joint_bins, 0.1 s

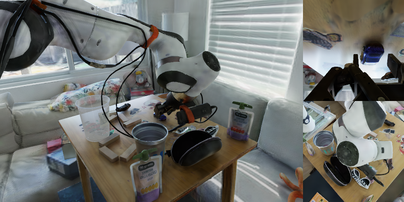R joints 10 26 -23 -95 56 108 -111, 684 50 30, 13 66 -74, -98 22 2, 51. Camera 128 -458 398, 64 66 -38, 71 -70 -3

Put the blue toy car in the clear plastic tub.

128 129 129 127 129 129 127 148
